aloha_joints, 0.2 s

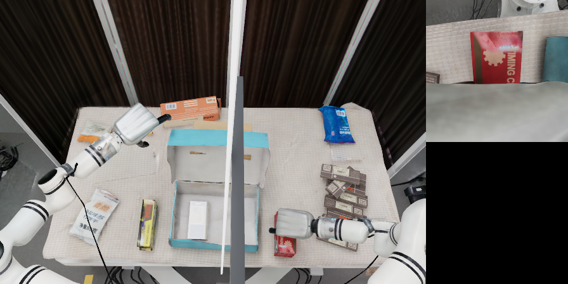R joints 48 -65 -12 -84 -128 56 -13, 290 -193 72, -8 1 -100, 9 100 0, 54, tips -20 85 127, -34 129 144, -31 76 88, -43 78 70, -59 76 60. L joints -24 -69 -60 -81 -26 -32 144, 500 203 310, 27 -41 -87, 58 -65 49, 87, tips 2 72 139, 15 145 149, 19 75 87, 34 77 76, 49 78 63. Camera -33 17 1200, 49 2 -87, 3 -100 -1
[-0.421, -1.204, -1.053, -1.410, -0.459, -0.556, 2.515, 0.84, 0.002, 0.072, 0.139, 0.015, 0.145, 0.149, 0.019, 0.075, 0.087, 0.034, 0.077, 0.076, 0.049, 0.078, 0.063, 0.830, -1.137, -0.214, -1.475, -2.236, 0.974, -0.223, 0.51, -0.020, 0.085, 0.127, -0.034, 0.129, 0.144, -0.031, 0.076, 0.088, -0.043, 0.078, 0.070, -0.059, 0.076, 0.060]

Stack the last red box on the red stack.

[-0.421, -1.204, -1.053, -1.410, -0.459, -0.556, 2.515, 0.86, 0.002, 0.072, 0.139, 0.015, 0.144, 0.149, 0.019, 0.075, 0.087, 0.034, 0.077, 0.076, 0.049, 0.078, 0.063, 0.823, -1.155, -0.212, -1.461, -2.234, 0.976, -0.229, 0.30, -0.020, 0.085, 0.127, -0.034, 0.129, 0.145, -0.031, 0.076, 0.088, -0.043, 0.078, 0.070, -0.059, 0.076, 0.060]
